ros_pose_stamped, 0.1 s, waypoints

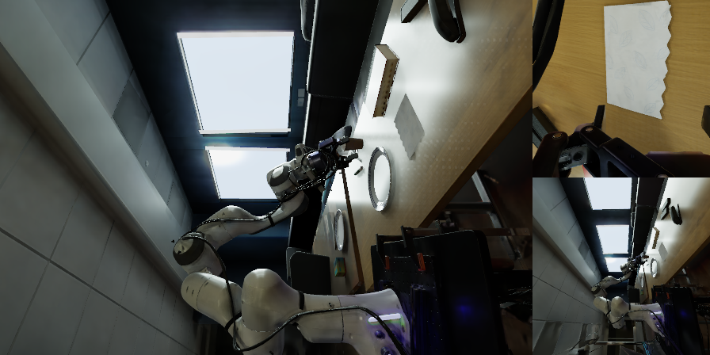R 536 168 155, 22 -47 -85, -35 78 -52, 89. Camera 136 -858 442, 27 96 2, 1 2 -100
pose: {position: {x: 0.5365, y: 0.1682, z: 0.1552}, orientation: {x: -0.203, y: 0.941, z: -0.264, w: 0.060}}
gripper: {position: 0.0888}

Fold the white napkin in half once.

pose: {position: {x: 0.5319, y: 0.1638, z: 0.1609}, orientation: {x: -0.210, y: 0.937, z: -0.274, w: 0.053}}
gripper: {position: 0.0880}
